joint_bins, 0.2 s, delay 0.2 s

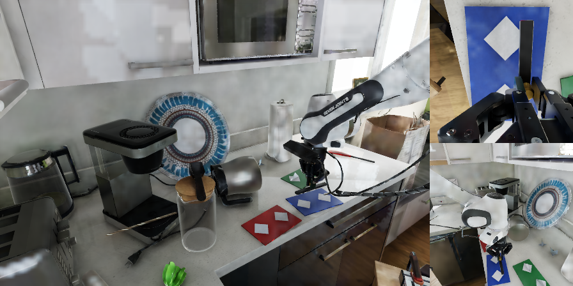R joints -21 -1 -19 -132 0 132 87, 390 -326 69, -1 0 -100, 79 -61 0, 16. Camera 281 533 576, 49 -78 -38, -85 -52 -3

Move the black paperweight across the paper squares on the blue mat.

128 129 128 126 129 131 128 1
